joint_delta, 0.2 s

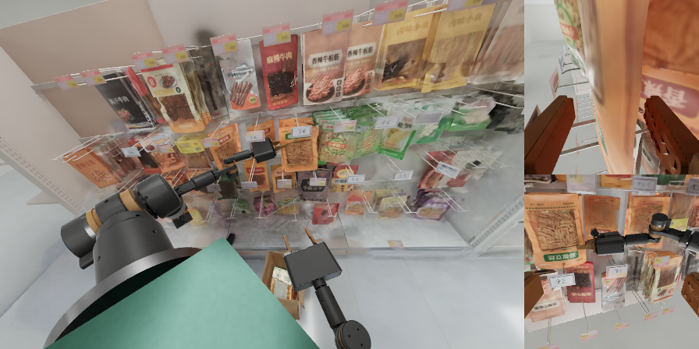R joints 111 -126 43 59 76 -9 -92, 378 271 800, 45 89 5, -89 45 -1, 72. L joints -104 -46 95 -77 24 -42 114, 663 581 920, 83 -54 9, 54 84 1, 35. Base. Head 49 43. Camera 126 40 1356, 45 64 -62, 73 -66 -16

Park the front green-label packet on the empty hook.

L513498494480503513499496 B500500500 E500500
